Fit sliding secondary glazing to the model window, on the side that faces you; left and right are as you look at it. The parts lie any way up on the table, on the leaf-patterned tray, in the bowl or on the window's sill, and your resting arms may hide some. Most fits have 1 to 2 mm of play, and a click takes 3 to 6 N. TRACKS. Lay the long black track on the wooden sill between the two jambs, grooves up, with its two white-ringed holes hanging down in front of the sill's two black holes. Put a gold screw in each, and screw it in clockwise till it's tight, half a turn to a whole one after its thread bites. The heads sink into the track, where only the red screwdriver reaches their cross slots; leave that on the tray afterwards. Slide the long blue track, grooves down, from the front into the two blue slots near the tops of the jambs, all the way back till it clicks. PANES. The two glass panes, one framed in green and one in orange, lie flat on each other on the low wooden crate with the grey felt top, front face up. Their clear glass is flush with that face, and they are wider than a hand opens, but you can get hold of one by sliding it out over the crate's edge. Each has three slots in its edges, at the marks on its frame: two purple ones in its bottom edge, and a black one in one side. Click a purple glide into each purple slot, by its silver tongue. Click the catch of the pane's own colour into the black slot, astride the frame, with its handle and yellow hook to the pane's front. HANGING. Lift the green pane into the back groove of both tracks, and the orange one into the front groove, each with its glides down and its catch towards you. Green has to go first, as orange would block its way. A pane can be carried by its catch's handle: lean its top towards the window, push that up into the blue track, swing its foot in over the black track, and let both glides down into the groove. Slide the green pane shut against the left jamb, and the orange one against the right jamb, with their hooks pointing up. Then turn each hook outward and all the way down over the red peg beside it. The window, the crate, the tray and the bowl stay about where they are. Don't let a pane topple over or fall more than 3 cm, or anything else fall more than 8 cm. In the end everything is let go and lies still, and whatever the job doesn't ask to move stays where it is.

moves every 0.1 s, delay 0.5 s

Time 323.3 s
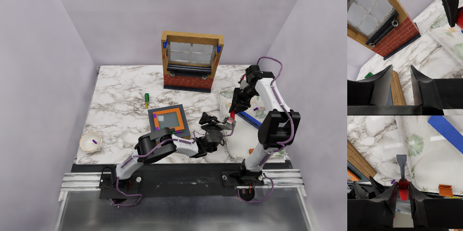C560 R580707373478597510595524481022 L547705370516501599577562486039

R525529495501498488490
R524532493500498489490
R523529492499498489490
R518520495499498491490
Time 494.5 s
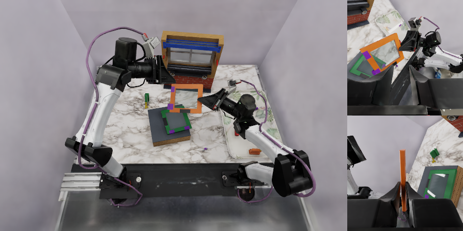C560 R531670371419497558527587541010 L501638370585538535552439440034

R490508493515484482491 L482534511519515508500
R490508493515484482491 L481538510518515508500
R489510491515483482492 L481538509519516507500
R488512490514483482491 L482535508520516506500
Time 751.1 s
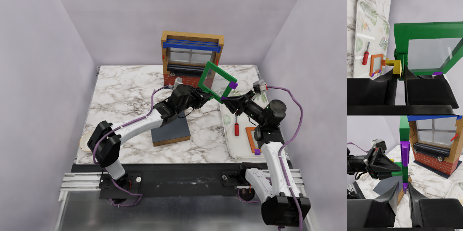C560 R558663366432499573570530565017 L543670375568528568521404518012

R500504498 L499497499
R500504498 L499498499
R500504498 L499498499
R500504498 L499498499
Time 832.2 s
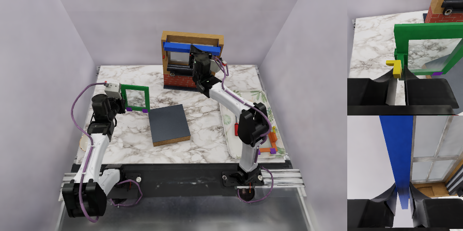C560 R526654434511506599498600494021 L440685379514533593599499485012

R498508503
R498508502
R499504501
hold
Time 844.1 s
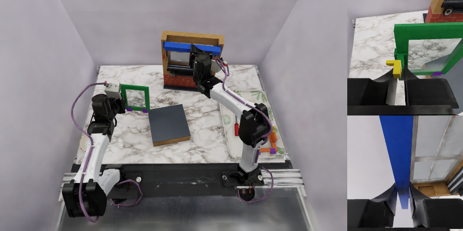C560 R527653433511505599497600495021 L440685379514533593599499485012

hold
R499502500
hold
hold
hold
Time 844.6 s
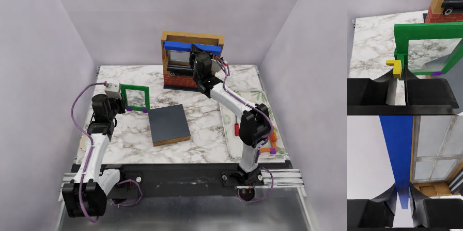C560 R527652433511504599496600496021 L440685379514533593599499485012

hold
R500502501
R500504502
R499505502
R499506503499500499490
R498507503
R498508504
R497510504
R497511504
R497513505498500498490
R497515505497500498490
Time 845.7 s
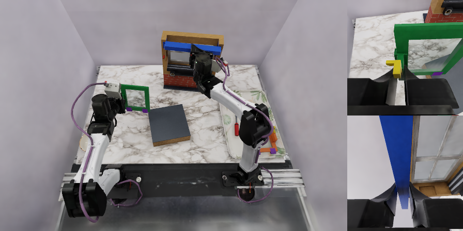C560 R527652433511504599496600496021 L440685379514533593599499485012

R496516506497500498490
R496517506497500498490
R496518507497500497490
R496519507496500497490
R495521508496500497490
R495522508496500497490
R495524509496500497490
R495525509496500497490
R494525509496500497490
R494525509496500497490
R494525509496500497490
R495525509496500497490
R495525509496500497490
R495523508496500497490
R497515505497500498490
R499504501
hold
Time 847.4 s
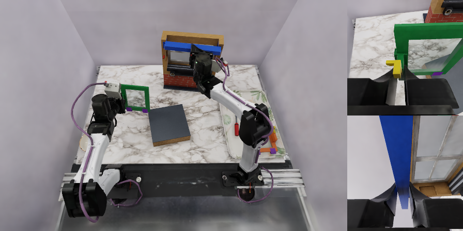C560 R527652433511504599496600496021 L440685379514533593599499485012

hold
hold
hold
hold
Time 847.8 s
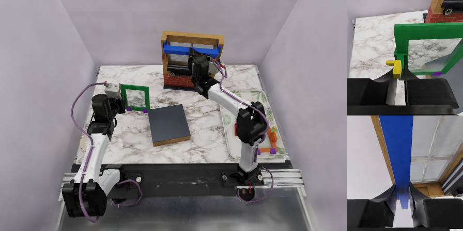C560 R525659435511507599499600493021 L440685379514533593599499485012

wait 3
R500498500
R500497500
R500497500
R500496500
R500496500
R500496500
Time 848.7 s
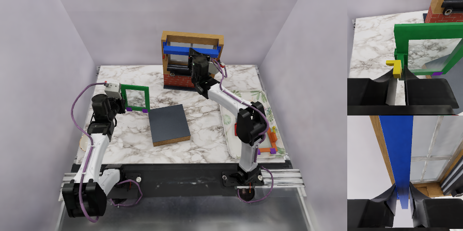C560 R525659435511508599499600492021 L440685379514533593599499485012

R500496500
R500496500
R500498500
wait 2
R501499501
R503498502
R503496502
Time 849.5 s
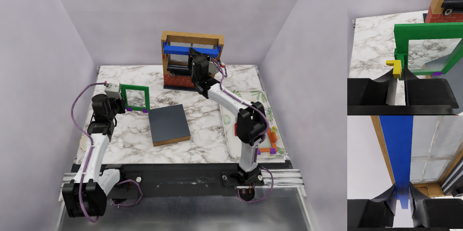C560 R525659435511508599499600493021 L440685379514533593599499485012

R502496502
R502495503
R503495503
R503498503
R503500503
R503502502
R502503502
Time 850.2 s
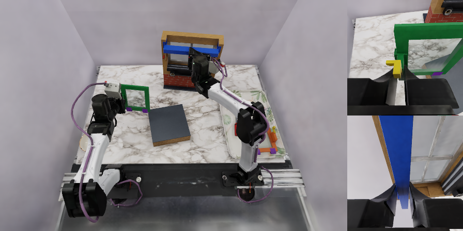C560 R525658435511508599499600493021 L440685379514533593599499485012

R503503502
R502503502
R502503502
R502503502
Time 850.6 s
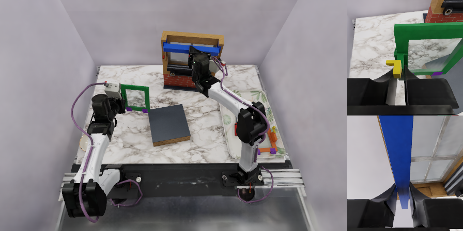C560 R526656435510507599498600493021 L440685379514533593599499485012

R501503501
R500502501
R499502501
R499502500
R499502500
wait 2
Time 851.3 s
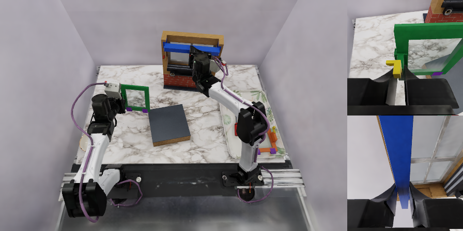C560 R526657436511507599499600493021 L440685379514533593599499485012

hold
R500501503
R500500505
R500500508
R501500509
R502501509
R502500508
R502500507
R502499507
R502499507
R501500506
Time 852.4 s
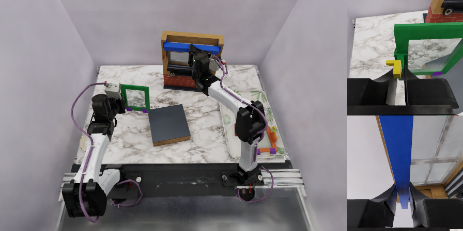C560 R526656438511507599499600493021 L440685379514533593599499485012

R501500506
R502499506
R502499507
R502499507
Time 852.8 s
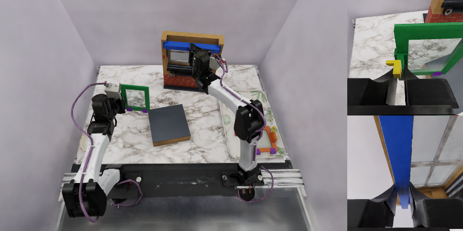C560 R526656440511507599499600493021 L440685379514533593599499485012

R501499506501500500490
R502499505
R501499505
R501499506
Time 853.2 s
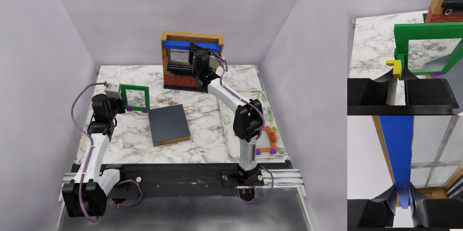C560 R526656442511508599499600492021 L440685379514533593599499485012

R502499505
R500500500
R500500500500500500490
hold
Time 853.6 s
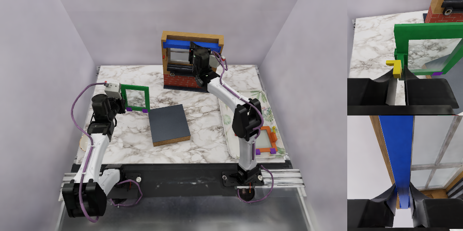C560 R527656443511507599499600493021 L440685379514533593599499485012

hold
R501501501
R502501501502500500490
R503501502
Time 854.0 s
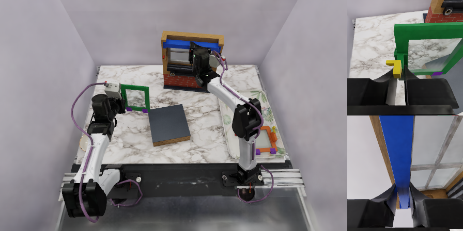C560 R527656443511508599499600492021 L440685379514533593599499485012

R503501503
R503501504
R503501506
R503501507
R503501508
R503501508
R503501508
R503501508
R503501508
R503501508
R503501507
R503501508
R503501508
R501501505
R500501504
R500501503
R501501503
R502501505
R504501506
R504501507
R504501509
R504501509
R504501508
R504501508
R504501508
R504501508
R504501508
R504501508
R504501508
R502501505
R499501502
R499501499
R499501496
R499501494
R498501491
R498501489
R499502487
R500502484498500500490
R499502482
R498502480497500500490
R498502479497500500490
R497502479497500500490
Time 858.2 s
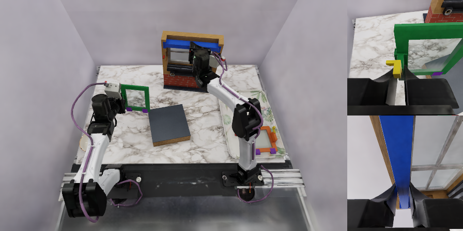C560 R527656444511505599499600495021 L440685379514533593599499485012

R497502479497500500490
R498502479497500500490
R498502480497500500490
R501499483
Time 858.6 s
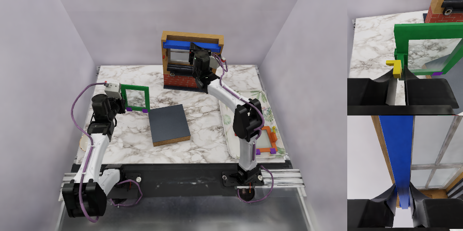C560 R527657442511505599499600495021 L440685379514533593599499485012

R504496486499501500490
R505493487
R505491486500501501490
R506488487
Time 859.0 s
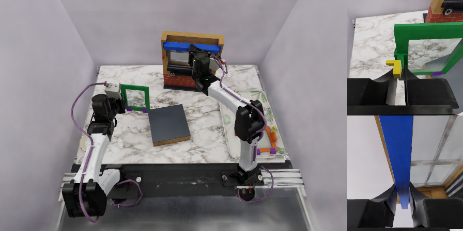C560 R526656439510505599499600495021 L440685379514533593599499485012

R507485486502501502490
R507483486502501502490
R508480486503501502490
R508477487504501502490
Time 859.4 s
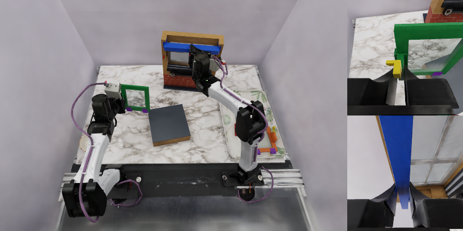C560 R526656438511505599499600495021 L440685379514533593599499485012

R509474486505501503490
R509475486505501503490
R509475486505501503490
R508475487505501503490
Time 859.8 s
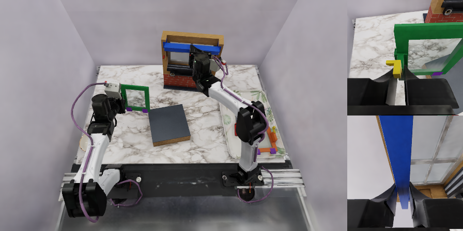C560 R526656437510506599499600494021 L440685379514533593599499485012

R508475487505501503490
R508475487505501503490
R509475489505502503490
R508478493505502503490
R506480496505502502490
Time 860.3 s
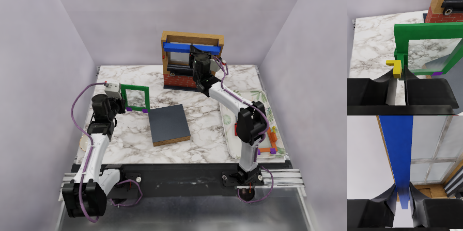C560 R526656437510506599499600494021 L440685379514533593599499485012

R505481496504502501490
R504482497504502501490
R502486498503501501490
R498501503
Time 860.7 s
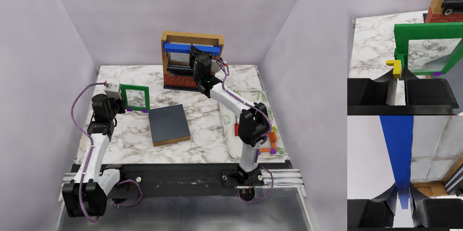C560 R527655434509506599498600494021 L440685379514533593599499485012

R493518507496498498490
R491526508494498497490
R491526508494497497490
R492525508494498497490
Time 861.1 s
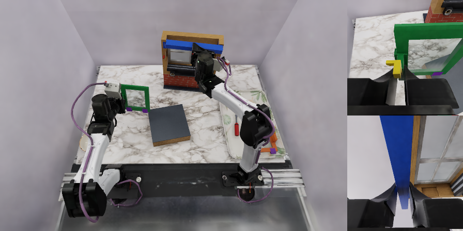C560 R529648432512500599496600500021 L440685379514533593599499485012

R494523507495498497490
R495515504496498498490
R497504501
R500497499
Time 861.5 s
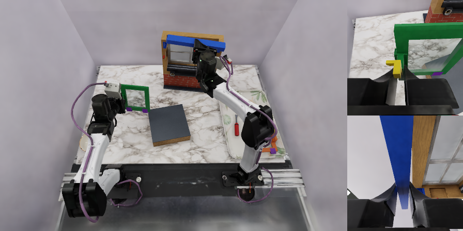C560 R530644431513497599494600504021 L440685379514533593599499485012

R501495499
R501495499
R502494499
R501495499
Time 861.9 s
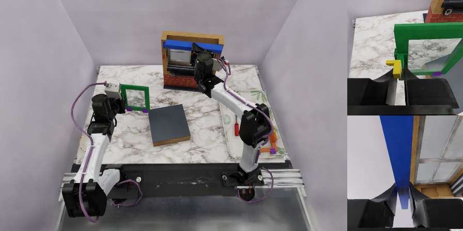C560 R528651433511502599497600498021 L440685379514533593599499485012

R502495499
R502495499
R501495499
R501495499
R501495499
R501496499
R501497499
R501497499
R502498499
R503499498502501501490
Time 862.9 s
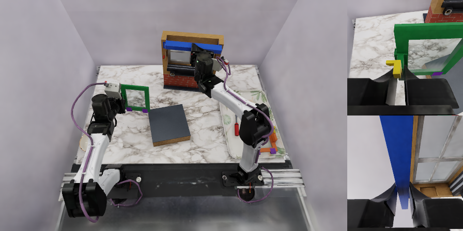C560 R528651433510503599497600497021 L440685379514533593599499485012

R504500498
R506502497
R505505497
R505507497
R505504497
R505502497
R505503497
R504503497
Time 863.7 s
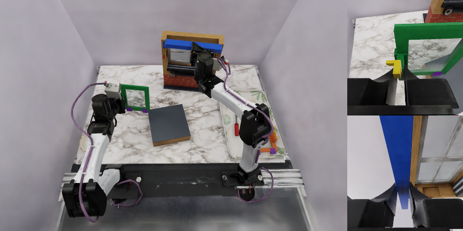C560 R528650433510501599496600500021 L440685379514533593599499485012

R504502498
R502499498
R502497498
R501497499
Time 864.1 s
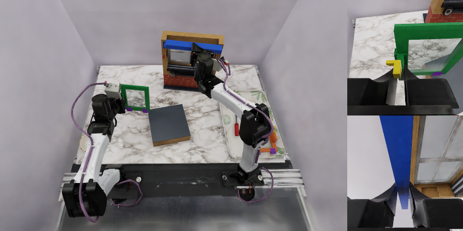C560 R528650433511501599496600500021 L440685379514533593599499485012

hold
hold
R499502501
R499502501
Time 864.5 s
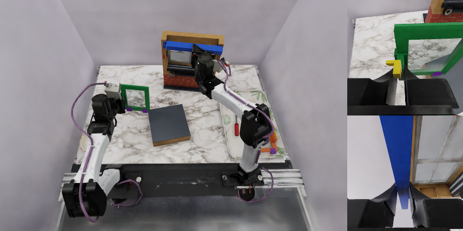C560 R529652433511501599497600499021 L440685379514533593599499485012

R499502501
R499502501
R499502501
R499502501
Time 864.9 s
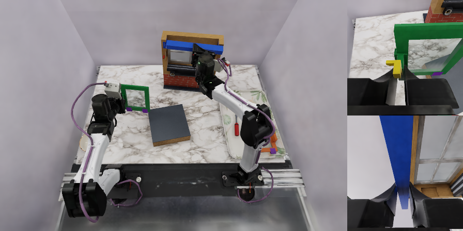C560 R529650433511501599496600500021 L440685379514533593599499485012

R499502501
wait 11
R498503501499500499490
R496504501498500498490
R496504501
R496504501
R498505502
R499506502
R499506502
R498506502
R498506502
R499505502
R499505501
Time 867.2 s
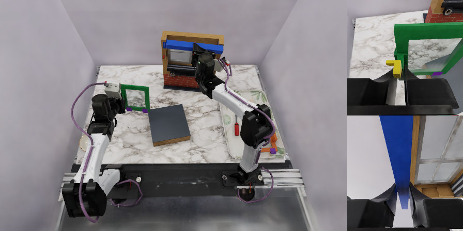C560 R529650433511501599496600500021 L440685379514533593599499485012

R499503501
R500500500
hold
hold
